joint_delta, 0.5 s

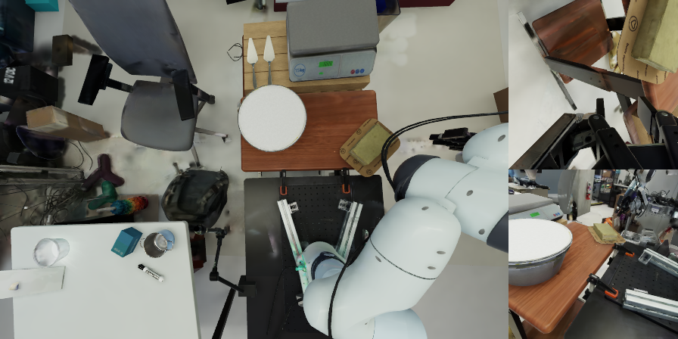R joints -15 64 -59 -82 76 81 -63, 469 -423 83, 23 57 -79, 30 73 62, 38. Camera 298 204 844, 8 8 -99, 0 -100 -8

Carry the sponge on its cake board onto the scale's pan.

R412601539533622351495501
